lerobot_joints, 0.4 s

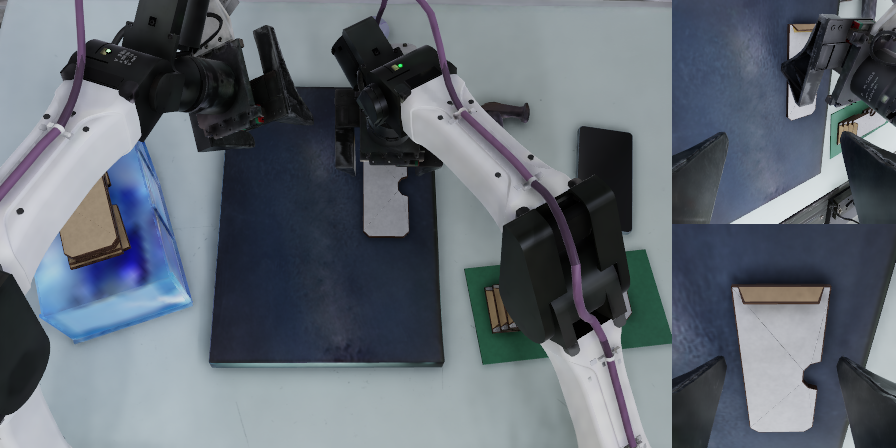R joints 31 138 122 -58 10 29, 439 -57 47, 32 -2 -95, 1 -100 2, 83. L joints -18 109 95 -40 20 -34, 421 84 177, 42 -51 -75, 3 -82 57, 84. Camera -4 2 880, 39 1 -92, 2 -100 0
{"right_j1.pos": 31.2, "right_j2.pos": 138.3, "right_j3.pos": 121.6, "right_j4.pos": -58.3, "right_j5.pos": 10.3, "right_j6.pos": 28.8, "right_grip.pos": 98, "left_j1.pos": -18.4, "left_j2.pos": 109.5, "left_j3.pos": 95.1, "left_j4.pos": -39.9, "left_j5.pos": 20.4, "left_j6.pos": -34.2, "left_grip.pos": 98}

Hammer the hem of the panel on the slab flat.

{"right_j1.pos": 27.0, "right_j2.pos": 132.4, "right_j3.pos": 117.3, "right_j4.pos": -58.6, "right_j5.pos": 8.5, "right_j6.pos": 22.7, "right_grip.pos": 82, "left_j1.pos": -18.4, "left_j2.pos": 109.5, "left_j3.pos": 95.1, "left_j4.pos": -39.9, "left_j5.pos": 20.4, "left_j6.pos": -34.2, "left_grip.pos": 98}
